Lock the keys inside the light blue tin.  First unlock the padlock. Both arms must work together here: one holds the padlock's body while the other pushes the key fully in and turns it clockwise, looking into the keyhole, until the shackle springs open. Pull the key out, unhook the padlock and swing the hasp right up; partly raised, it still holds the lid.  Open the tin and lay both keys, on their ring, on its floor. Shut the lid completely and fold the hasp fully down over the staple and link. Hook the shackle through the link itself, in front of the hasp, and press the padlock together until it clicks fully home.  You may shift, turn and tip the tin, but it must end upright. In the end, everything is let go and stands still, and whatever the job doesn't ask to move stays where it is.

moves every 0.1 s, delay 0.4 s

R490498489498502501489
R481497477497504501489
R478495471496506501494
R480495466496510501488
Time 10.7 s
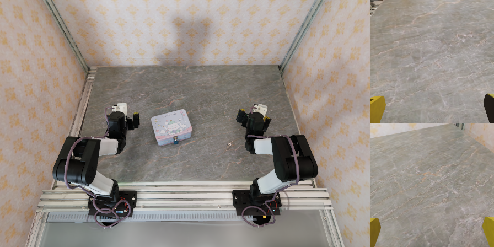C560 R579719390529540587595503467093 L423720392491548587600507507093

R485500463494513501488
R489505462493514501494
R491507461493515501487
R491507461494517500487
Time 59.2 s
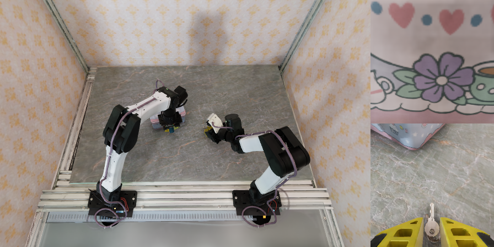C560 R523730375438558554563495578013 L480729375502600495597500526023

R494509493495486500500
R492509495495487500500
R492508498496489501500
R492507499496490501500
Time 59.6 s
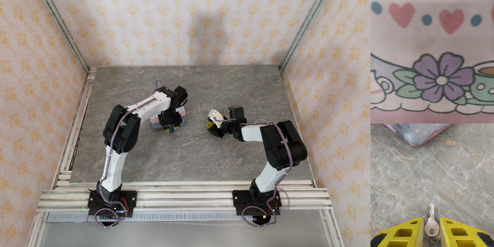C560 R524732378433562540548496587013 L480729375502600495597500526023

R494506497497492501500
R496504497497494502500
R497502496498496502500
R497502497498497503500
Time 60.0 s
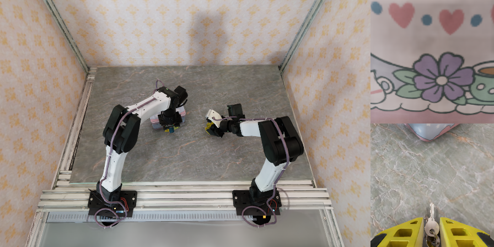C560 R523734378430565531539498592013 L480729375502600495597500526023

R497501498498497503500
R497501498498497503500
R498501499499497502500
hold
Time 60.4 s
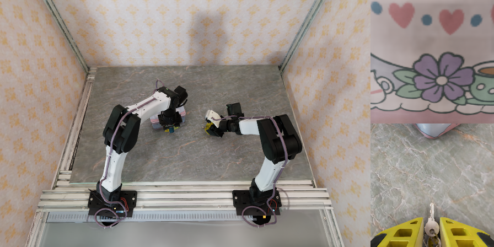C560 R523735378430565528537499593013 L480729375502600495597500526023

hold
R501500501500500500516
R501500501500501500516
R500500500500501500509
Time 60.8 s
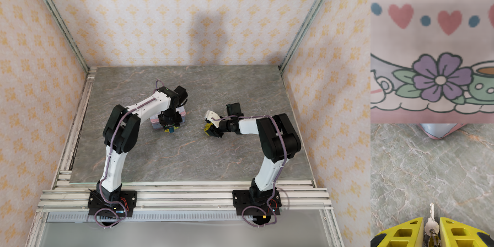C560 R522735377428565526534501594013 L481729375502600495597500526023

hold
hold
hold
hold
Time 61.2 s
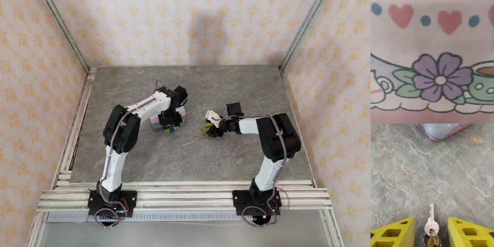C560 R522735377427564525533501594028 L481729375502600495597500526023

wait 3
L498497498502506502490
L496495496504512505490
L494492495506517507490
L493490493507520509490
L492491493509522510490
L490494494510522511490
L489496496510522511490
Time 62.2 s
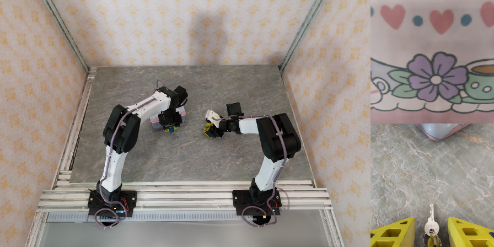C560 R522735377427564525534501594028 L481729374501600495598500521023

L490498500511523511490
L491499502512523511490
L492499502513523511490
L493498503513522511490
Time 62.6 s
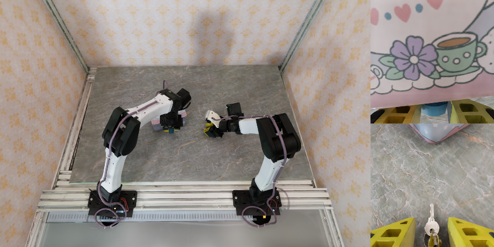C560 R522735377427564525534501594028 L481727372495600501600505502023

L493497504514522510490
L493496505514522510490
L493496505515521510490
L495495506516521510490
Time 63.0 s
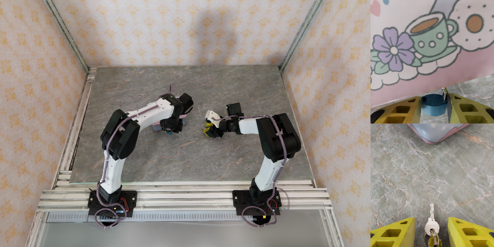C560 R522735377427564525534501594028 L479728371488599511597513482023

L495495507516521511490
L496495507517520511490
L496494508517520511490
L496494508518519511490
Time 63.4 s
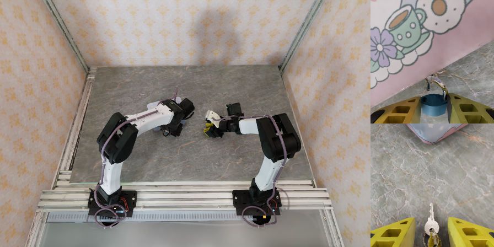C560 R522735377428564526534501594028 L478728371485596522591523465023

L496493508519518511490
L497492508520517511490
L497491509520517512490
L498490509521516513490
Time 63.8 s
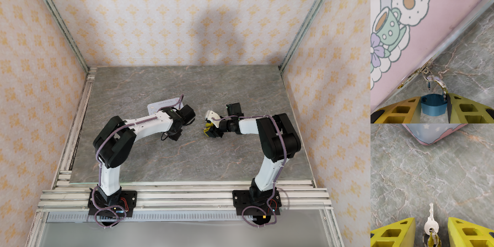C560 R522735377428564526534501594028 L477729370482592535580534451023

L498489509521514513490
L498488508522513514490
L497487508522512514490
L497485507522511515490
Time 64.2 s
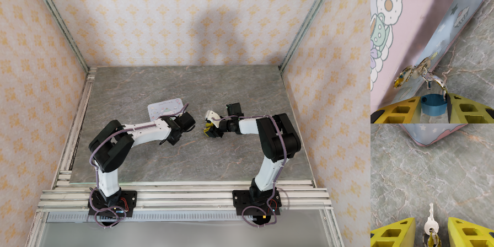C560 R522735377428564526534501594028 L476729370481585549566548442023

L496484507522510515490
L497484507519506511490
L497485507515503506490
L497486506512500503490
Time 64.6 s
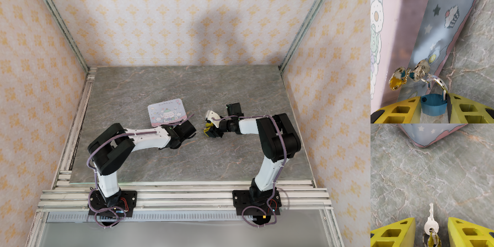C560 R522735377428564526534501594028 L476729370479575563550563441023

L496488504510499501490
L495490503508499501490
L495491502508499501490
L496491502507499501490
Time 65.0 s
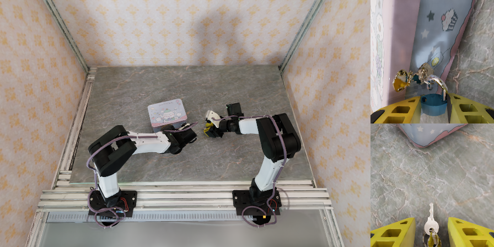C560 R522735377428564526534501594028 L476728371478566572538574444023

L498492502505499500490
L499494502504499500490
L499497501
hold
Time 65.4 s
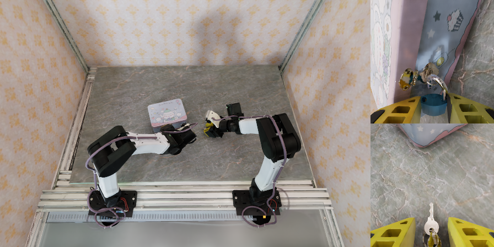C560 R522735377428564526534501594028 L476727372478563574537576447023

hold
L499502499
L500502499
L500502499
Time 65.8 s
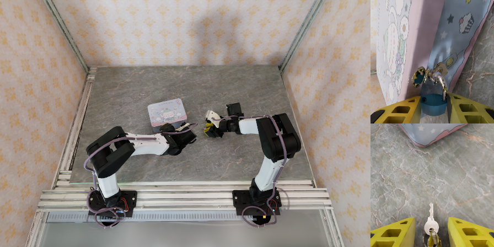C560 R522735377428564526534501594028 L475725373477559577538579451023

L500502500
L500502500
L500502500
L500502500
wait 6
L500499499499501500490
L500496499499502500490
L502495500
L504494501
L506494502
L509493502
L511491500
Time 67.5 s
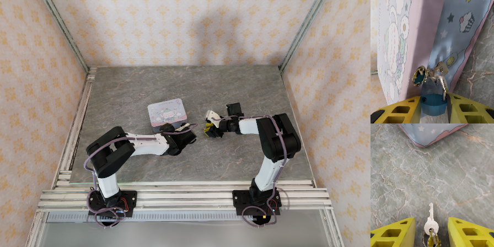C560 R522735377428564526534501594028 L475725373477559577537579451023

L513490497
L513491494
L511493491
L508494491
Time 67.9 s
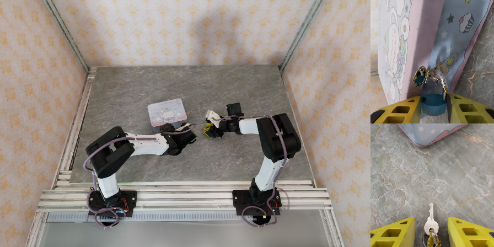C560 R522735377428564526534501594028 L476724373477559577536579451023

L506494491
L506492492
L506491494
L505491497
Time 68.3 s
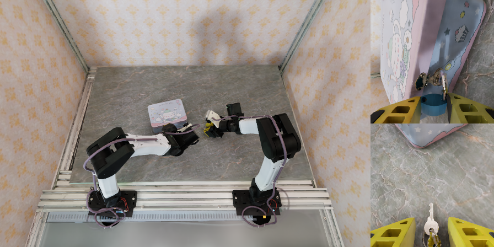C560 R522735377428564526534501594028 L478723371479560577535579449023

L503491499
L502491500
L503491501
L503491501
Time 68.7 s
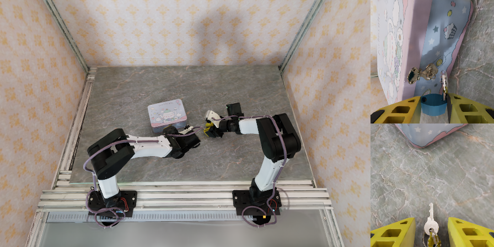C560 R522735377428564526534501594028 L479724368479561577535578448023

L503492501
L501495500
L499497500
L498499500
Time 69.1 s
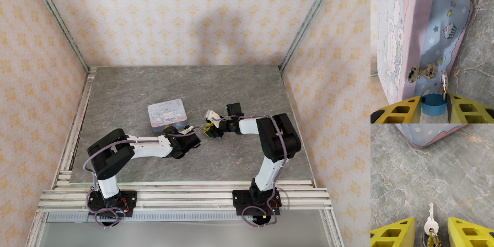C560 R522735377428564526534501594028 L480723368479561577536578448023

hold
hold
hold
hold
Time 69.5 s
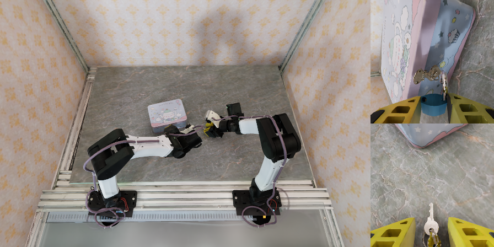C560 R522735377428564526534501594028 L481721368479560577537578450023

R499497500502505502500 L486498495
R498493500505510504500 L473496489
R498491501506512505500 L466496486
R492487505508515507500 L460498487
R488484508510517508500 L458501488
